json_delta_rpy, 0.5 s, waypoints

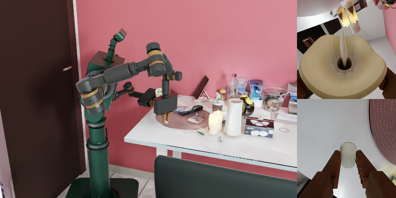R 429 -138 72, 2 6 -100, 81 58 5, 16. L 403 96 109, 72 -68 9, 59 68 44, 52. Base. Camera 377 -1812 812, -3 94 -34, 100 3 0

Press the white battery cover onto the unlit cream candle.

{"right": {"position": {"x": -11.3, "y": 94.4, "z": 64.0}, "rotation": {"roll": 8.7, "pitch": -10.7, "yaw": 30.7}, "grip": 0.19}, "left": {"position": {"x": -0.1, "y": -2.5, "z": -1.7}, "rotation": {"roll": 0.1, "pitch": 0.1, "yaw": -0.2}, "grip": 0.15}}
